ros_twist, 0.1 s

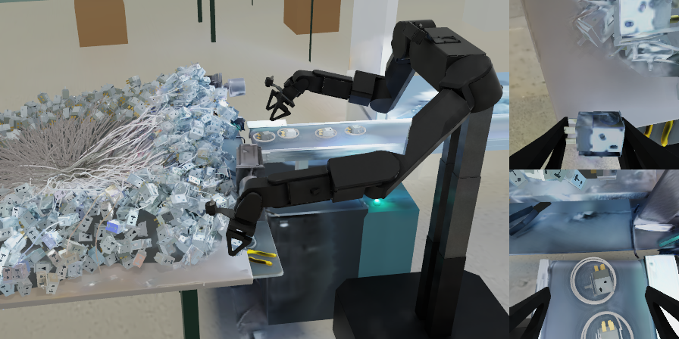R 406 -517 71, 66 -3 -75, -4 -100 1, 99. L 657 303 60, 32 -3 -95, -25 -97 -5, 51. Camera 820 1654 1031, -14 -87 -48, -99 16 0

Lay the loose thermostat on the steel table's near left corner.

right_twist: {linear: {x: 0.000, y: 0.000, z: 0.000}, angular: {x: 0.00, y: 0.00, z: 0.00}}
right_gripper: {position: 0.100}
left_twist: {linear: {x: 0.006, y: 0.004, z: -0.045}, angular: {x: 0.00, y: 0.00, z: 0.00}}
left_gripper: {position: 0.030}
